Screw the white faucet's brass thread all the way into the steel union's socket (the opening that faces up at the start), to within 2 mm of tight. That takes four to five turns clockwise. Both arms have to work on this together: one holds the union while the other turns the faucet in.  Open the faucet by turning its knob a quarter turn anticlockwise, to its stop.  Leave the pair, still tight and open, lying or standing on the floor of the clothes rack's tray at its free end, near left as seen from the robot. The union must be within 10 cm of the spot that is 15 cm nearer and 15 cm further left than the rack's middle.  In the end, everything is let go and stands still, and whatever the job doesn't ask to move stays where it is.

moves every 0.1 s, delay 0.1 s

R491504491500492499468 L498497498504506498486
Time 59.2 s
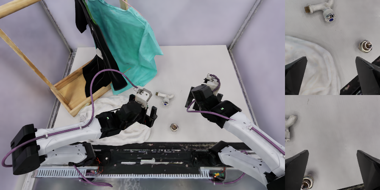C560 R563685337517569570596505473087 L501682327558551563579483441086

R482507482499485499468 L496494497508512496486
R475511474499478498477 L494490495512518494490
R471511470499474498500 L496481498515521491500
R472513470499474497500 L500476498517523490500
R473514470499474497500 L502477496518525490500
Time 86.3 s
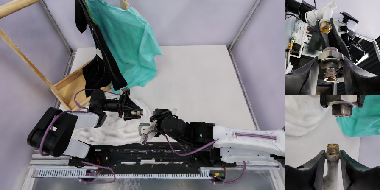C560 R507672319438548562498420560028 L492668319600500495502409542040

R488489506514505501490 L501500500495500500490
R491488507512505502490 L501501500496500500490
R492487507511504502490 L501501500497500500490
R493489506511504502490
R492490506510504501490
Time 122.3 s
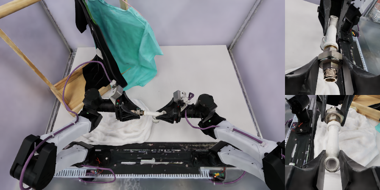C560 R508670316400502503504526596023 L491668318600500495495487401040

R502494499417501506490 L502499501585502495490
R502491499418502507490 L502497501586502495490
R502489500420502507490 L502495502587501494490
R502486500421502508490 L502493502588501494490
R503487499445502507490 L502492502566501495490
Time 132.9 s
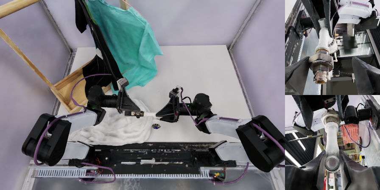C560 R508670314400501504501599483024 L492666319600499493498401485074

R500493501 L499506498550500498500
R500493501 L499503498561500496500
R500494501 L500502500567500496500
R500496501 L501503501568500496500
L502504501551505504493
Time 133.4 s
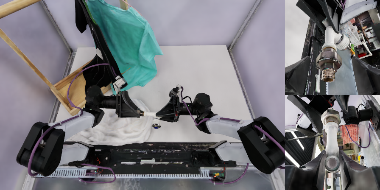C560 R508668314400500504499599485023 L491666318600499493494429429074

L502505501533509511493
L502506501517512519495
L500511497508513524500
L497519491501514528500
L495521487498515531500
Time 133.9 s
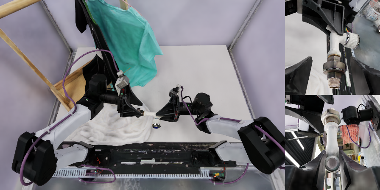C560 R508668314400500504500599485023 L494664322598515487495455411067

L494519484498516532500
L492516481499517533500
L489515480499518533500
L487514480499517531500
L485513481498515529500
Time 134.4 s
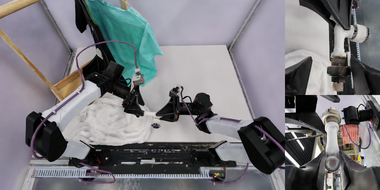C560 R508668314400500505500599485023 L495668321582550471496455411067

L486509482498514528500
L487505485498511520500
L489502487498507513500
L489501489497504507500
L493498491497502503500
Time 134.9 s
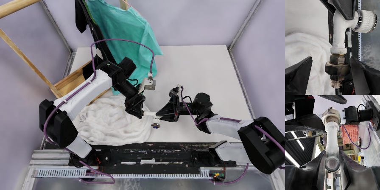C560 R508668314400500505500599485023 L493671319567565464497454411067

L496496493498502500500
L498495494
L499495495
L500495497
L501496498
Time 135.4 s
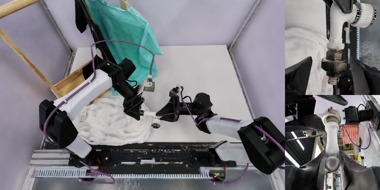C560 R508668314400500505500599485023 L492671318565566463497453412067

L502497499
L502498499
L502498499
L502498499
L502498499
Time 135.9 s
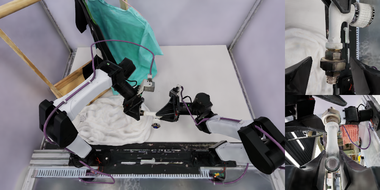C560 R508668314400500505500599485023 L492670318566565462496453412067

hold
hold
hold
hold
L500500501500500500460
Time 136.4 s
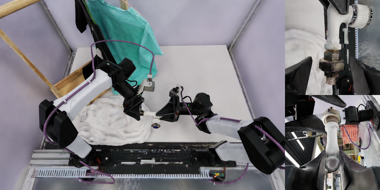C560 R508668314400500505500599485023 L492670318566565462496452412067

L500500501500500500460
L500500501500500500460
L500500501501500500460
L500500501501500500460
L500500501501500500460
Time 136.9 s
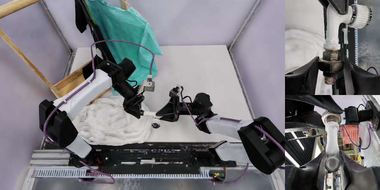C560 R508668314400500505500599485023 L492670317566564461495452412041

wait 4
R500500500500500501536
R500500500500500501536
R500501500500500500533
R500506500497500498500
R500509500496500497500
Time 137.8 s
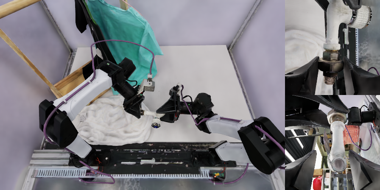C560 R508666314400497505497599489058 L492670318566565462495453412041

R500509500496500497500
R500509500496500498500
R512508499497500498509
R525507498497500498509
R536506496497500498507
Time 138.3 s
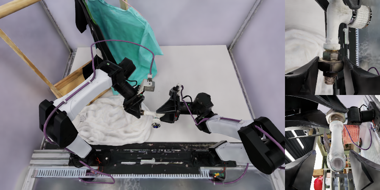C560 R510667315400499506498599487066 L492670318566565462496453412041

R541505492
R528506488498496499500 L499501502499492500490
R515509488497495499500 L497503505499484500490
R504510488496494499500 L496505507498477500490
R502509491496496499500 L496506509497472500490
